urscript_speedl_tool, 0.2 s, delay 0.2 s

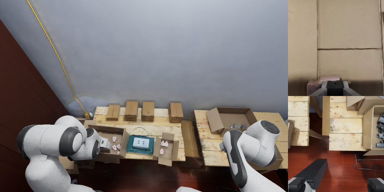R 500 809 274, -2 100 0, 100 2 -3, 78. L -341 1109 397, 0 100 2, 99 0 -12, 0. Camera 1140, 0 77 64, 100 0 0

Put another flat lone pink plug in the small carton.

speedl(in_tool([0.000, 0.000, 0.000, 0.00, 0.00, 0.00]), a=5) # right
rq_move(0) # right
speedl(in_tool([0.036, 0.022, 0.003, 0.00, 0.00, 0.00]), a=5) # left
rq_move(255) # left
